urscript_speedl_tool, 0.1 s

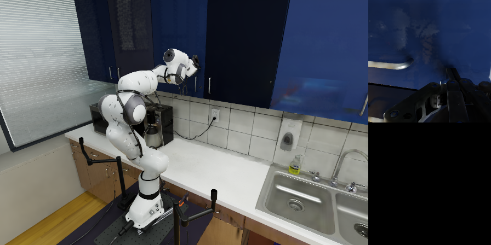R 99 171 1328, 52 27 81, 14 -96 23, 0. Camera 1138, 0 39 92, 100 0 0

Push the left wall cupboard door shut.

speedl(in_tool([-0.001, -0.009, -0.047, 0.00, 0.00, 0.00]), a=5)
rq_move(137)
